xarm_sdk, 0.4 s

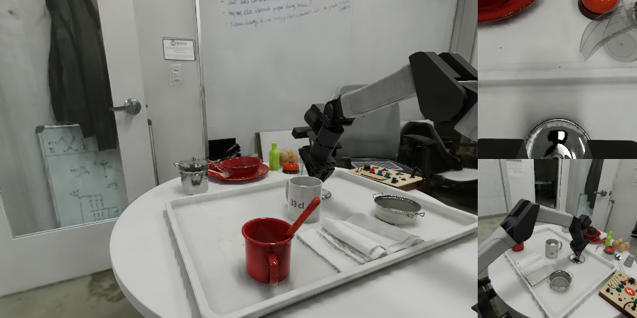R 580 -75 35, 51 -7 -86, -13 -99 0, 14. Camera 51 482 316, 85 -46 -25, -49 -87 -3
arm.set_servo_cartesian([579.9, -75.3, 35.0, 179.9, -30.7, -7.4])
arm.set_gripper_position(157)

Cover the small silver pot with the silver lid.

arm.set_servo_cartesian([523.9, -87.6, 101.3, 180.2, -34.6, -10.6])
arm.set_gripper_position(0)
